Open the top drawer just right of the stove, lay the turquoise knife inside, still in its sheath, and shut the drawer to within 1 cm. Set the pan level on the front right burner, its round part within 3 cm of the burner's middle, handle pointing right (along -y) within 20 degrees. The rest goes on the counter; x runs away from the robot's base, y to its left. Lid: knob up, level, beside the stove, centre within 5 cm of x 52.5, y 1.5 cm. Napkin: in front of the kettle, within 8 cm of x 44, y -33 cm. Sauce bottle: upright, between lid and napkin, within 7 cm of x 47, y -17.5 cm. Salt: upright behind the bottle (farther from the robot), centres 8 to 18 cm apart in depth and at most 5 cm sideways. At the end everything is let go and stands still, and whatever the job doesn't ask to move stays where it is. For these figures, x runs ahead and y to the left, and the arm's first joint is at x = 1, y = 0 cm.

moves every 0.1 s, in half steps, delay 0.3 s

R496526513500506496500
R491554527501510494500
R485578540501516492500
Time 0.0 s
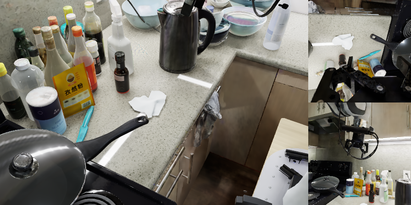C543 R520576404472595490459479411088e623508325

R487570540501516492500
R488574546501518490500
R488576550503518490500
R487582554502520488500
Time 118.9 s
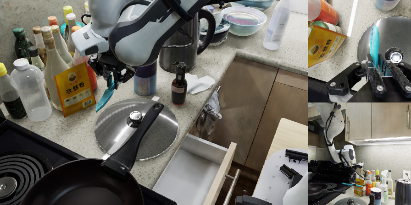C543 R473631411492597521595514473019e569510351

R615458449489506495490
R597464458491504495490
R603466453491504495490
R604472449491506495490
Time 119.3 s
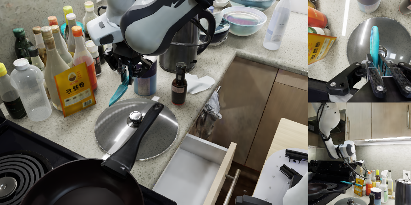C543 R484626408494598517594512467019e577506344

R614476441491506495490
R597480452494504497490
R600484447494504497490
R604488443492506497490
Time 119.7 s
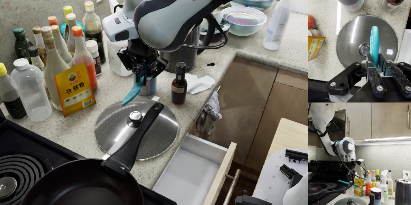C543 R494624403496599514592509462019e585504337

R611492436490508497490
R594490446492504497490
R590502444492504499490
R589516440490506499490
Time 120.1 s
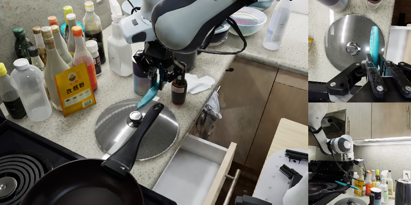C543 R505624397498599511590507457019e592503330

R593530434488508498490
R578524444490506499490
R566538447490506499490
R556550451490506501490e527504489
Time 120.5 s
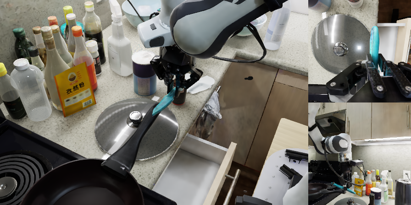C543 R516626392500600508587504451019e598503324

R552568449490508501490
R541556459492508501490
R533566462492510501490
R528574464490510501490
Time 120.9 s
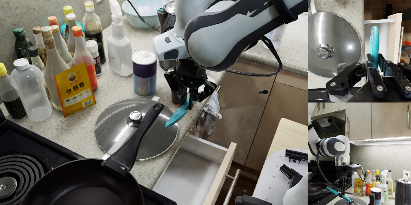C543 R523633386501600503585501448019e601503323

R526588465490512499490
R522572469490510499490
R523576471490510499490
R520580469490512499490
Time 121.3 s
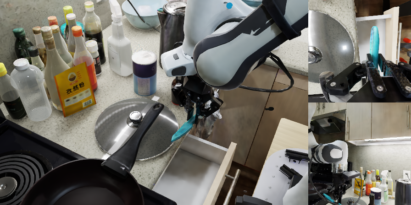C543 R527643382501600501583500444019e598503326

R524590467490512499490
R521572471492510499490
R519578475492512499490
R518582480494516501490
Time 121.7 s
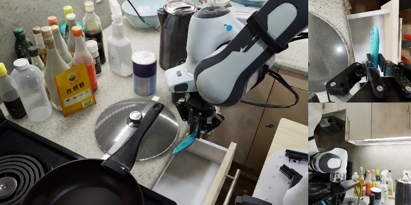C543 R529654379501600497579497439019e590503334

R516584480496518500490
R518594482496520500490
R516600484498520500490
R512592486498516500490
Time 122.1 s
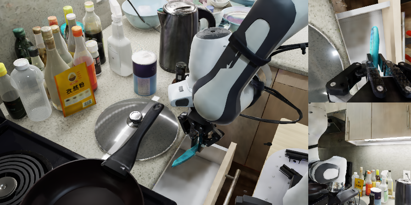C543 R531665377500600494574496433019e579505343

R506596487498520500490
R503592490496522502490
R503584494496522502490
R499570494496530500490
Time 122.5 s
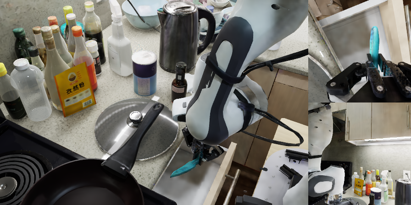C543 R533678375499600495565497424019e566512354

R494556497496538499490
R485538496496546497490
R479526495498550496490
R477518495497554494490
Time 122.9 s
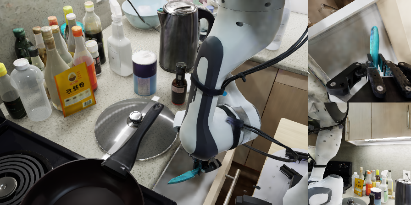C543 R534689375499600495553497415018e557521367

R477514493499554494490
R481512492497550492490
R485512492497548492490
R489508493495538495490
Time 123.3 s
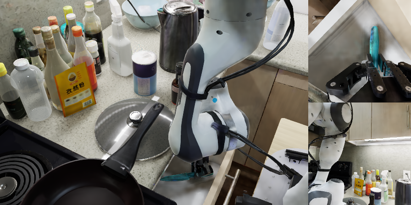C543 R531694375500600495528495404018e552526370

R489508493495538495490
R489508493493540495490
R491508491493536495490
R492504487494524497490
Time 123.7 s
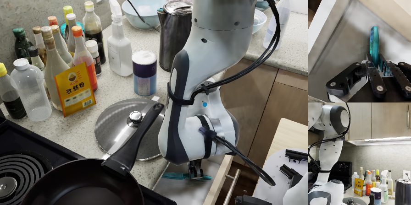C543 R529696376502600495506495400018e547528367

R494502485494514499490
R496500482494506499490
R498498484494504501490e497496488
R500498484
